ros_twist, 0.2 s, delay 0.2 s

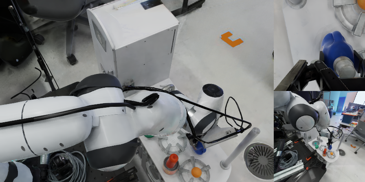R 695 -73 73, -1 -16 -99, -100 6 0, 48. Camera 272 -329 1133, 23 48 -84, 90 -43 0

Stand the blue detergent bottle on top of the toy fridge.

twist: {linear: {x: 0.010, y: -0.002, z: 0.114}, angular: {x: 0.00, y: 0.00, z: 0.00}}
gripper: {position: 0.008}
